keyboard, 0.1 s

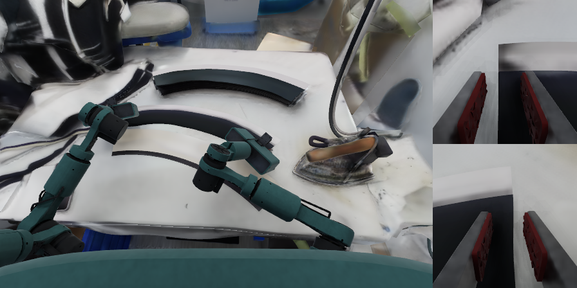R 153 585 350, 56 70 45, 63 0 -78, 22. L -365 586 502, -18 76 62, 96 0 27, 23. Base. Head 0 58. Camera 607, -1 85 53, 100 2 0

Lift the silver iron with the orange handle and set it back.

R> r2 s1 x1 L> r2 x1
